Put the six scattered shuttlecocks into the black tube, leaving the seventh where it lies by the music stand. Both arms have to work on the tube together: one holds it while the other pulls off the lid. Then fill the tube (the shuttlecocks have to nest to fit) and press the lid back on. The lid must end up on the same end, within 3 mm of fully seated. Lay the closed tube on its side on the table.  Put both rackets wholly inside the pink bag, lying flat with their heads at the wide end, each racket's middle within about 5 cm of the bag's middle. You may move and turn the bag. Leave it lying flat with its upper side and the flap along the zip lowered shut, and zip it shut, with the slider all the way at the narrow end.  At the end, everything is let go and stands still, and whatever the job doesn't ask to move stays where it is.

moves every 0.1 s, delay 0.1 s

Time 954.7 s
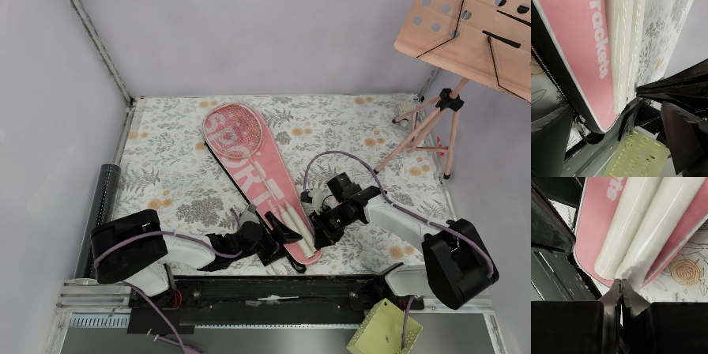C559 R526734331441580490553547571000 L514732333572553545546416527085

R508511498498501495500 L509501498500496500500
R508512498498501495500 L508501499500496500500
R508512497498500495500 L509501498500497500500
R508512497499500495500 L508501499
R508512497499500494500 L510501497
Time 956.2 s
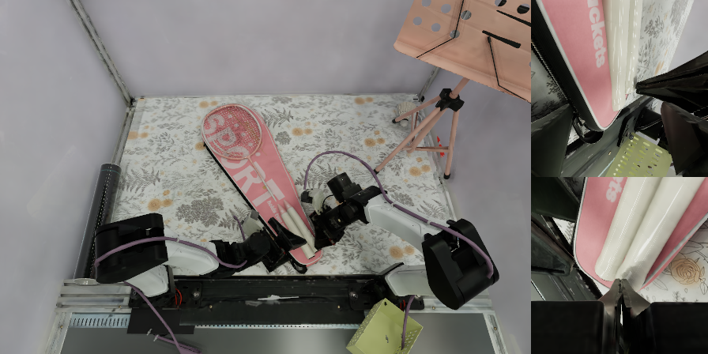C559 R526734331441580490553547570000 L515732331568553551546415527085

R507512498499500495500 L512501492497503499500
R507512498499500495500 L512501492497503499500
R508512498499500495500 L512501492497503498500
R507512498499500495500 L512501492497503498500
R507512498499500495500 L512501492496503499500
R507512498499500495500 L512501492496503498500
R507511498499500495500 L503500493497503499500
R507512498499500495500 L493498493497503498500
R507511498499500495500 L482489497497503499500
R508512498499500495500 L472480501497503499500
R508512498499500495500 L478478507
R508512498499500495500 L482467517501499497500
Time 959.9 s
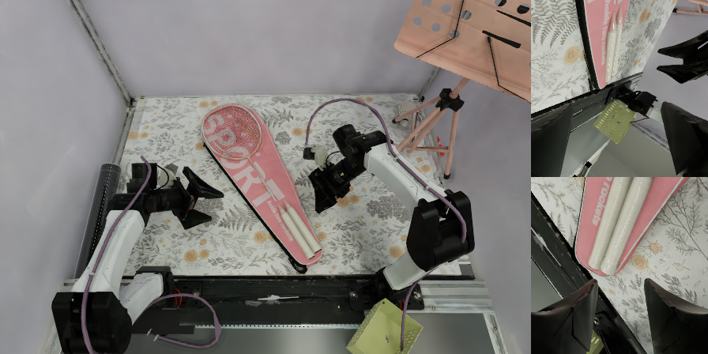C559 R529712353446583491555544571044 L459703351571558540544419539086

R499498500 L489477522513500500500
L488478522513500500500
R498500499 L490478521513500501500
L492479520514500501500
L494480519514499501500
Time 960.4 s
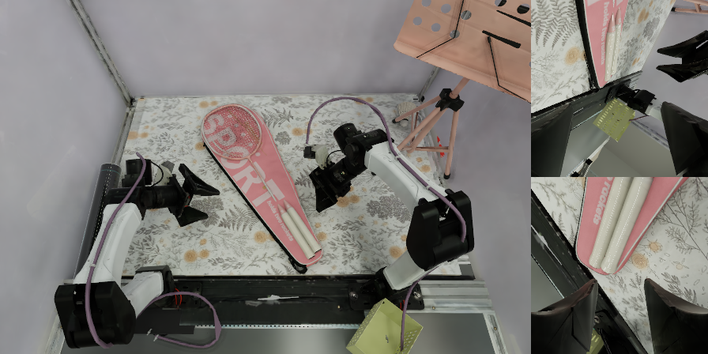C559 R529712354445583490555544570044 L457702352572558539544419539086

L495480519513499501500
L495480519513499501500
L495480519513499501500
L495482518512499501500
L496488515510499500500
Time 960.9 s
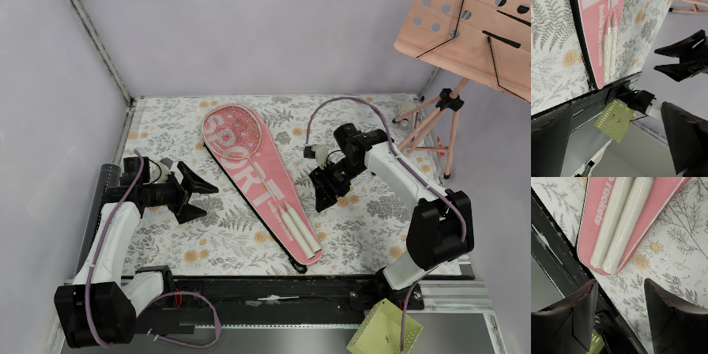C559 R529712353445583490555545570044 L457699354572556541544418535086

L498493510507499500500
L499497506504500500500
L500499503
hold
hold
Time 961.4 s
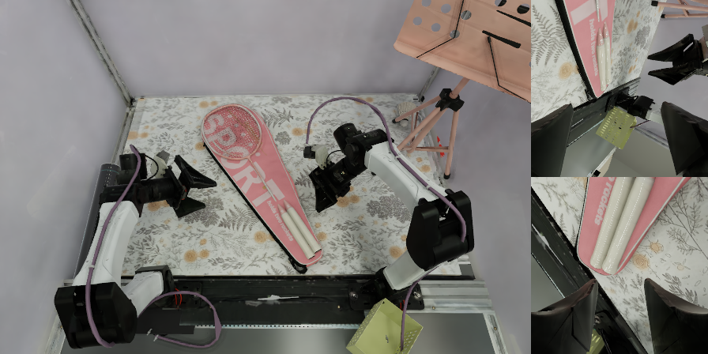C559 R529712353445583490555545570044 L456697358571553546544415529086

hold
hold
R503501513502507496500
R506501527505514493500
R508501539508520490500
R510501550511524488500
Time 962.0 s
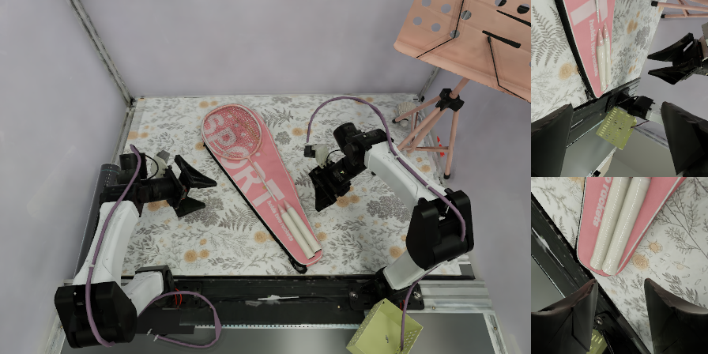C559 R529712356447585494561543567044 L456697358571553546544415529086

R512500555513526487500
R514501558513527487500
R515500559514528486500
R516500559514529486500
R516499560515529486500
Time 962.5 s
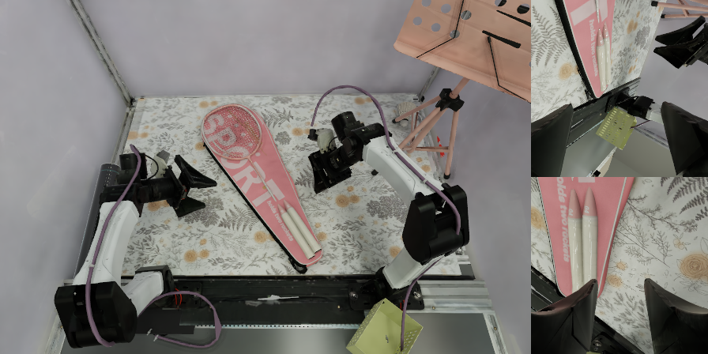C559 R532713371458590513580529553044 L456697358571553546544415529086

R516498559515529486500
R516496560516529486500
R516495560516529486500
R516494559516529486500
R515493558517529486500
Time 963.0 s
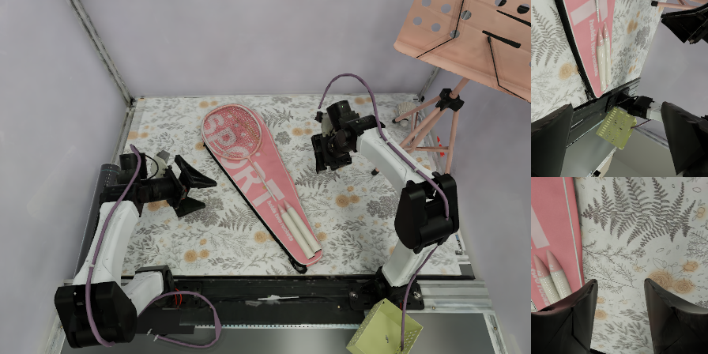C559 R538714390481592534596510526044 L456697358571553546544415529086

R516494556517529487500
R518493555518529487500
R521492554518529487500
R523491552519530488500
R526491549521530489500
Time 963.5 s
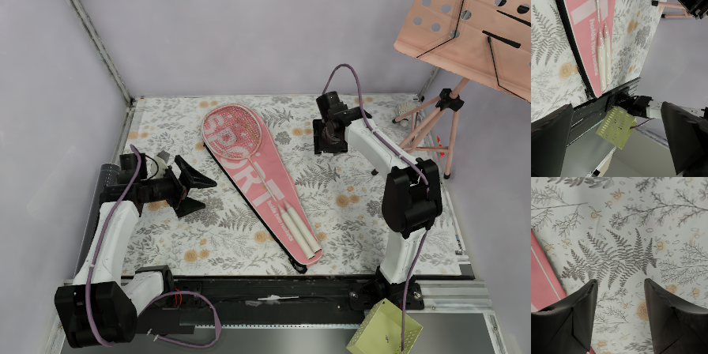C559 R543715405505588547600495499044 L456697358571553546544415529086

R529491545522530489500
R532491542523529490500
R534490541524529491500
R538490539525529492500
R541492535526529493500
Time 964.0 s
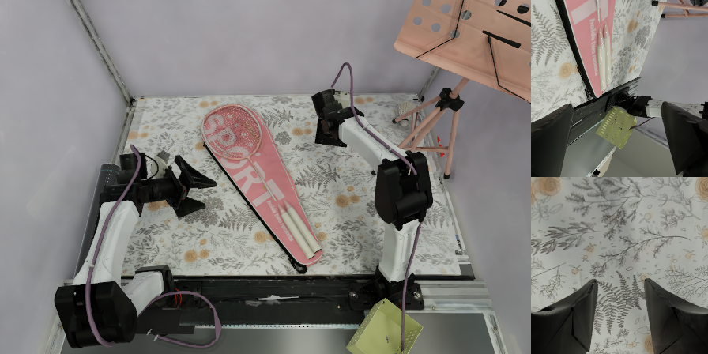C559 R549716416525578557595490471044 L456697358571553546544415529086

R546497530525530493500
R550501525525530493500
R549500524525530494500
R549498523526529494500
R548496524527529494500
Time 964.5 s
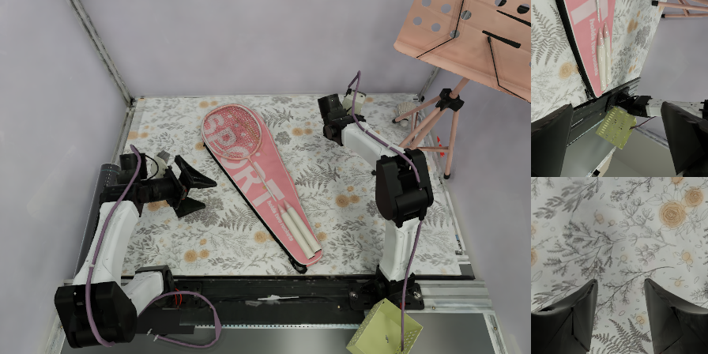C559 R561718422543565563585495448044 L456697358571553546544415529086

R549496522527529494500
R549496520526530494500
R549495518526530494500
R549495517526530494500
R549495515526530494500
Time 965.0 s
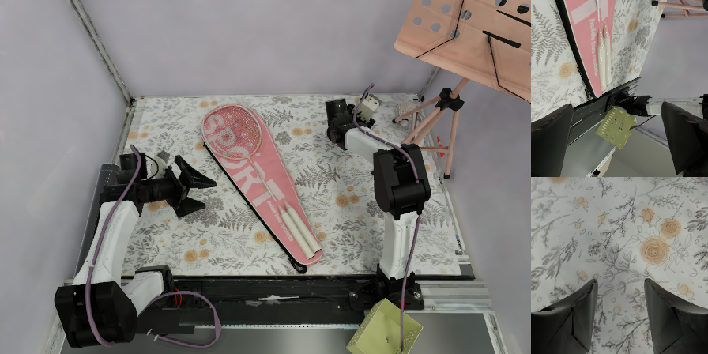C559 R576722430563548561566509426044 L456697358571553546544415529086

R549495513526530494500
R549493512526530494500
R538487509522524495500
R534482510522523495500
R531479510522521495500
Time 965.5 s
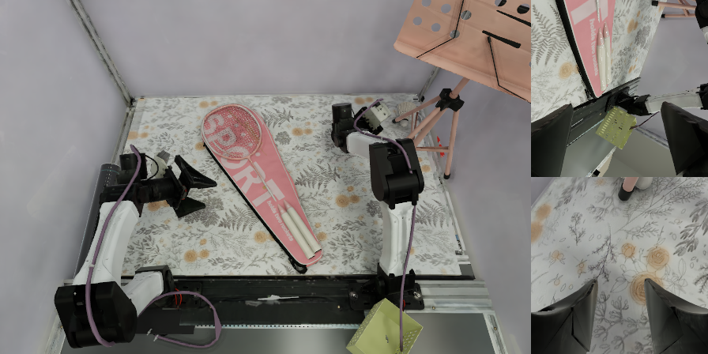C559 R587727433577537553549520415044 L456697358571553546544415529086

R531480510521521495500
R527484504516518495500
R526486501514517495495
R523485500513516496495
R522485502513515496500
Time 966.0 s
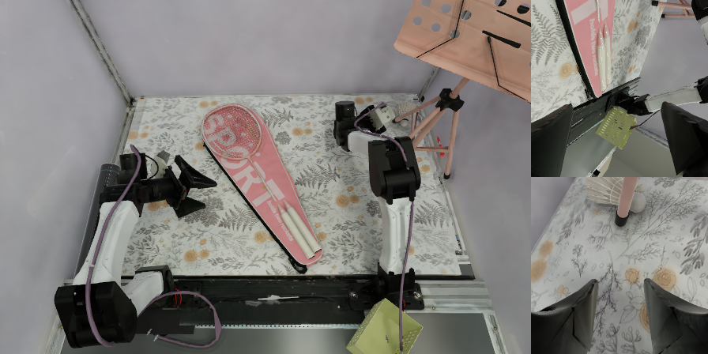C559 R593726436583529547538531413042 L456697358571553546544415529086

R522486501513515496500
R522488499512515496500
R521488498511515496500
R520488499511514496500
R518487497509512496500
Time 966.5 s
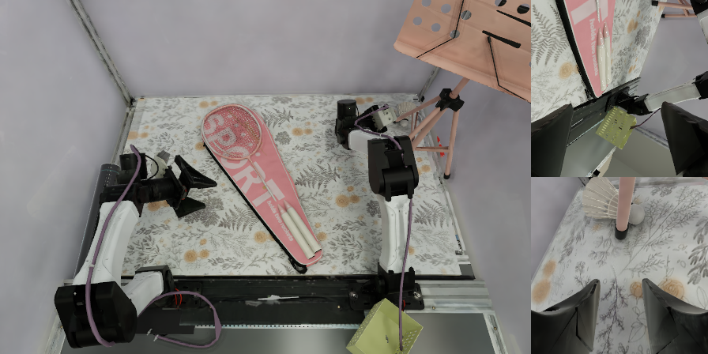C559 R597726438587525542531538413040 L456697358571553546544415529086

R516488495507511496500
R514487494506510496500
R512488495506509496500
R511488495505509496500
R511489495505508496500
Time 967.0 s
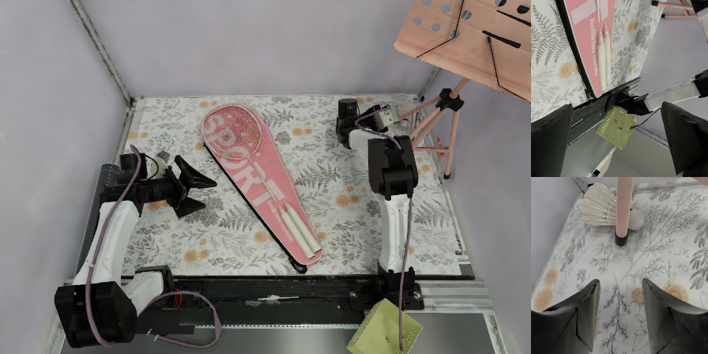C559 R598726438588524540529540413040 L456697358571553546544415529086

R510490495504508496500
R509492495503506497500
R506495496502504498500
R502498498
hold
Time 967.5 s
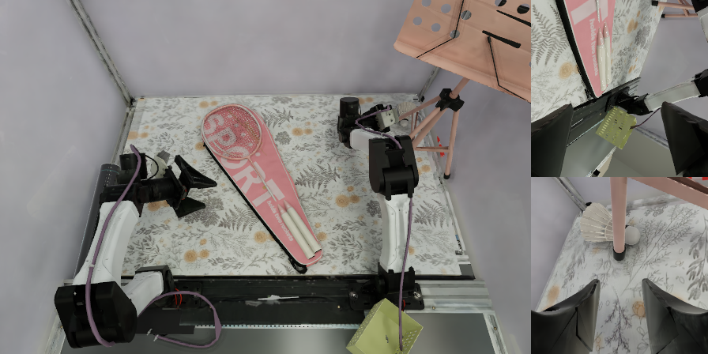C559 R601723437592519535524544413040 L456697358571553546544415529086

hold
R498502500
R498502500
R498502500
R498502500
R498502500
R498502500
R499502500
hold
R510503504
R520505509
R529506512
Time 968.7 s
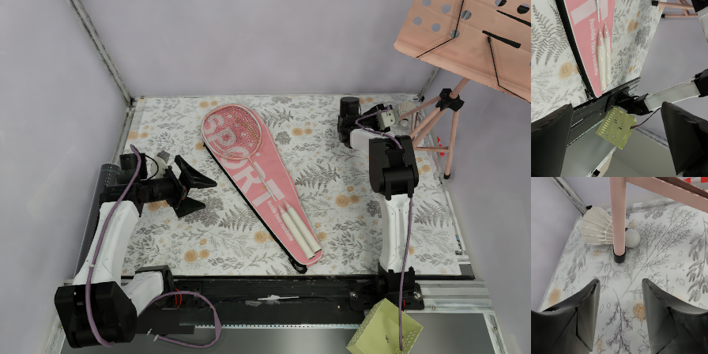C559 R601723437592518535524544413040 L456697358571553546544415529086

R533507514
R528503515
R519497516501498500493
R512494515502497500493
R510494514501497500495
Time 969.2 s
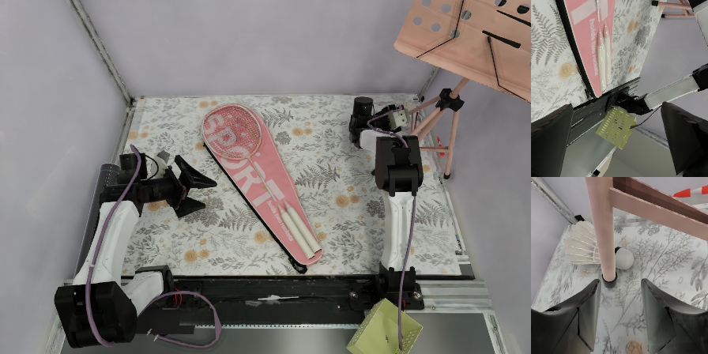C559 R612727440593519533522542412034 L456697358571553546544415529086

R510496511
R511496510
R511497509
R511497510
R510497510
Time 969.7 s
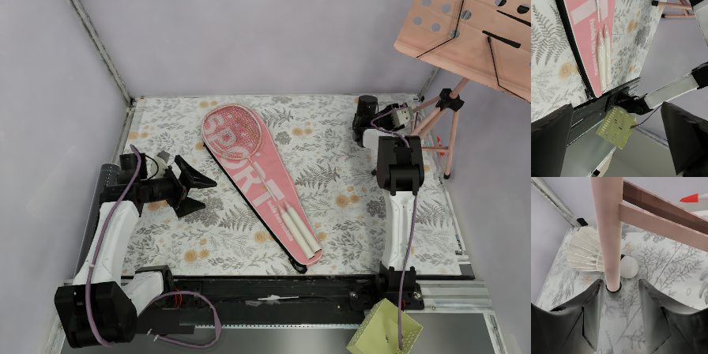C559 R615727441592519533523542412034 L456697358571553546544415529086

R507496509502499500473
R505495507502499500473
R504496504501499500481
R505499501499500500491
R505498501499500499491
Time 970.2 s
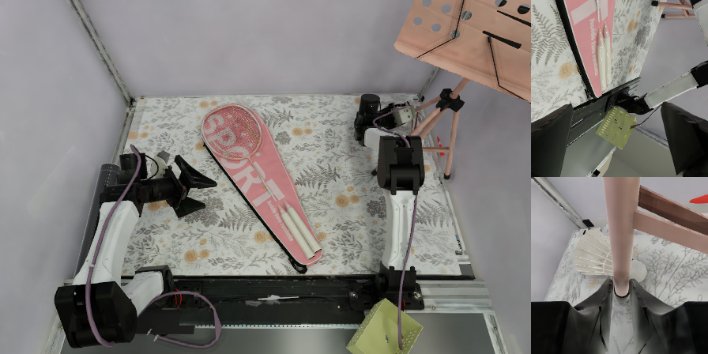C559 R616726444592519535524544413016 L456697358571553546544415529086

R505498501499500499491
R505499501
R504499501
R504498501
R504498501
R504498500
R503498500
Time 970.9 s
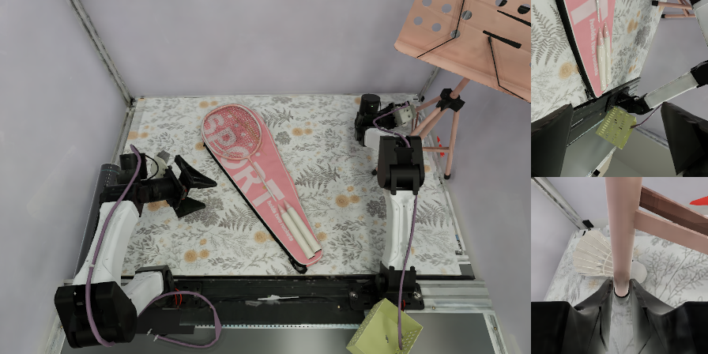C559 R616726444592519535525543413016 L456697358571553546544415529086

R502499500
hold
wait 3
R496499500
R492499499501499501490
R488499499501497501490
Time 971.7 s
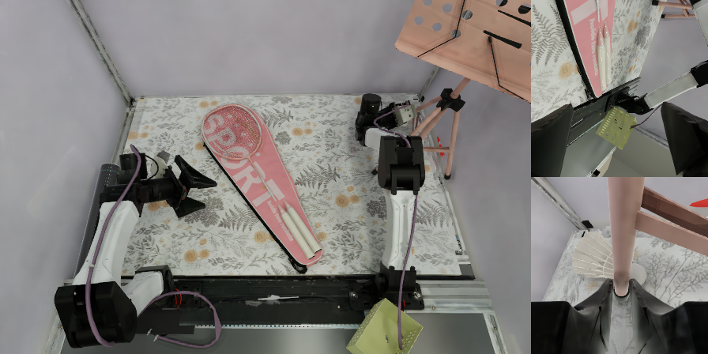C559 R617726444592519536525542413016 L456697358571553546544415529086

R485499499501496501490
R481499498501495501490
R477499498501494501490
R477499498500494501490
R477499496500494501490
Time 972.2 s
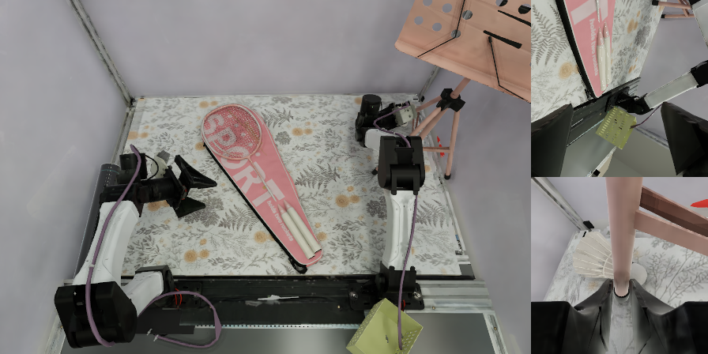C559 R617726444591518536526543414016 L456697358571553546544415529086

R475499496499494501490
R474499496499493501490
R472499496499493501490
R470499496499493501490
R469499496498493501490
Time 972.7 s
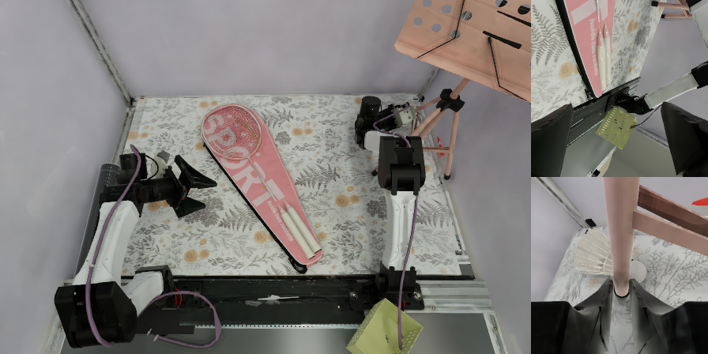C559 R616726443591517538528544415016 L456697358571553546544415529086

R471499496498493501490
R472499497498494501490
R474499497498494501490
R475499498498494501490
R475499498498494501490
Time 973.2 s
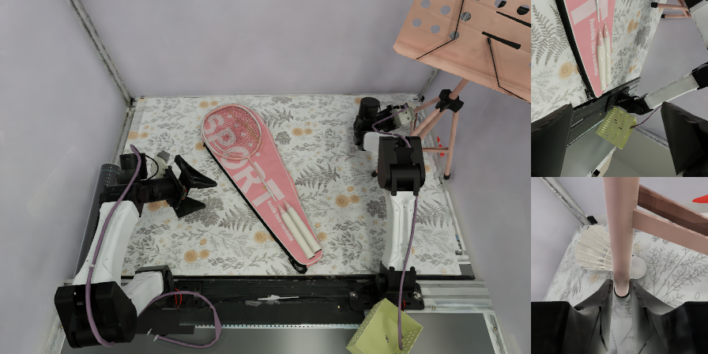C559 R615726443590517539529544415016 L456697358571553546544415529086

R475499498498494501490
R477499498498495501490
R483499500499496501490
R487499501
R490499502
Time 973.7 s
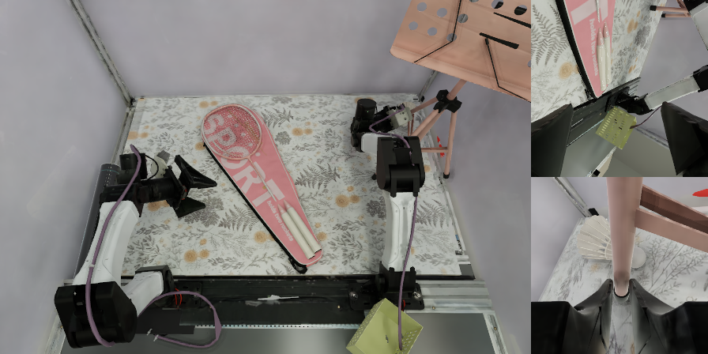C559 R611726442589519542531542415016 L456697358571553546544415529086

R492499503
R494499503
R496499503
R497499503
R499499503
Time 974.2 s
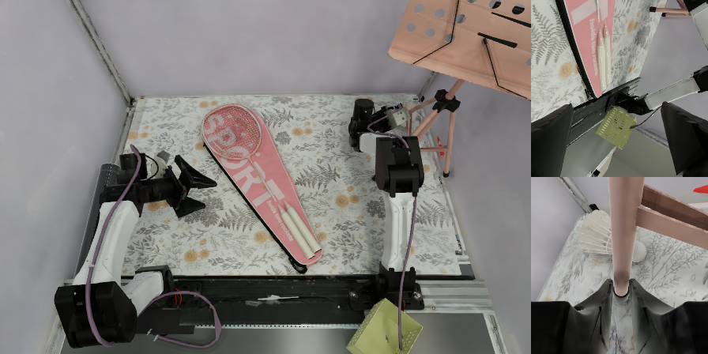C559 R609726442589519542532542415016 L456697358571553546544415529086

R499499503
R499499502
R499499502
R499499502
R499499502
R499499502
R499499502
R499499502
R499499502
R495499501
R491499500501497501490
R488499499501496501490
R486499498501495501490
R486499497501496500490
R488499497501496500490
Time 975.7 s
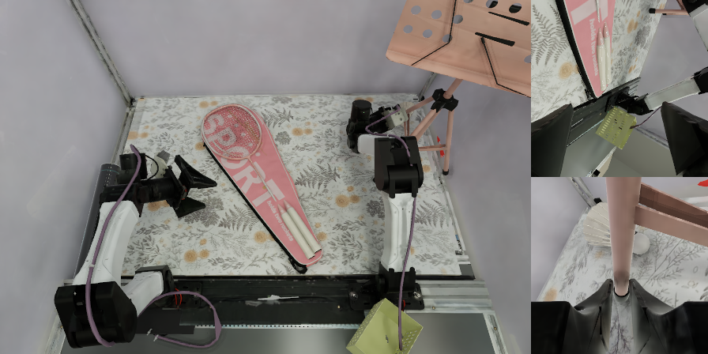C559 R606726442587519545534542416016 L456697358571553546544415529086

R491499497
R492499496500497500490
R492498496
R493499496500497500490
R495499497
